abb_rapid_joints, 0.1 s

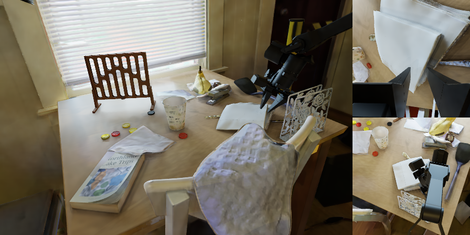R joints -10 121 89 -42 -23 47, 461 -8 63, 31 35 -89, -73 -52 -45, 27. Camera 172 721 440, 63 -61 -48, -72 -69 -8
MoveAbsJ [-9.5,120.8,88.9,-42.4,-23.2,46.8], vmax, fine, tool0;
g_MoveTo 26.7;

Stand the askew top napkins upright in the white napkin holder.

MoveAbsJ [-9.8,121.0,86.7,-40.1,-23.3,46.5], vmax, fine, tool0;
g_MoveTo 19.9;
